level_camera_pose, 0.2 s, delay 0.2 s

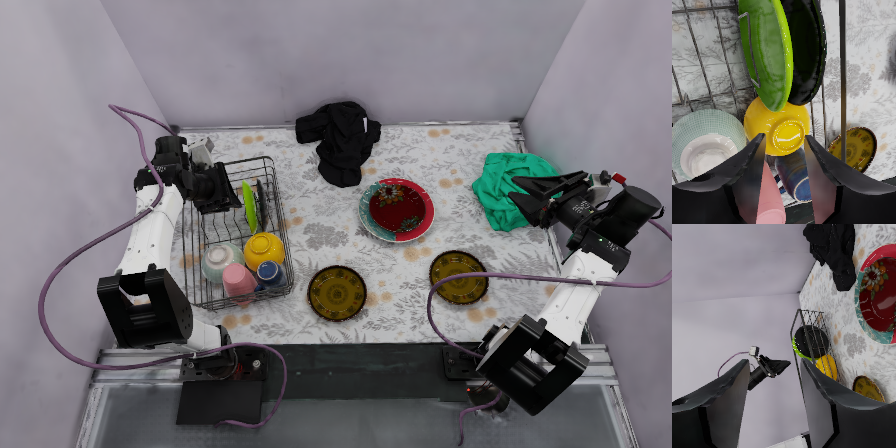R 351 652 466, -45 17 88, 13 98 -13, 42. L -272 771 515, 29 81 52, 92 -37 7, 32. Camera 960, -2 86 51, 100 3 0
R588663366455517588513598487042 L432693379529581552592463507032

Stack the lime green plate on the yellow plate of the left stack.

L433693386541569559586449499032
